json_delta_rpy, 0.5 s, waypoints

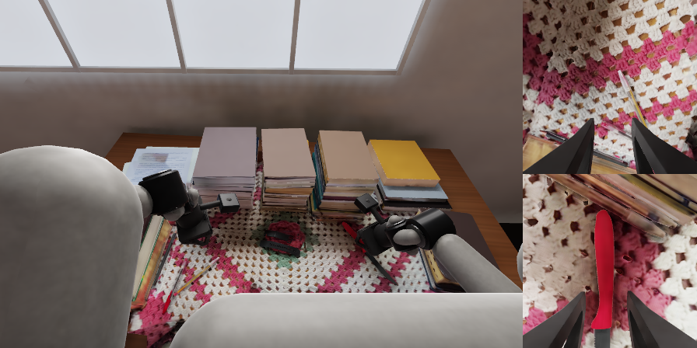R 430 -227 29, 39 20 -90, 45 -89 0, 34. L 389 201 112, 4 -13 -99, -94 -34 1, 30. Base. Camera 61 61 672, 69 0 -72, 0 -100 0

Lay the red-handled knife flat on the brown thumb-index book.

{"right": {"position": {"x": 5.2, "y": 3.4, "z": -13.1}, "rotation": {"roll": 0.0, "pitch": 0.1, "yaw": -0.1}}, "left": {"position": {"x": 0.0, "y": -0.1, "z": 0.0}, "rotation": {"roll": 0.0, "pitch": 0.0, "yaw": 0.1}, "grip": 0.33}}
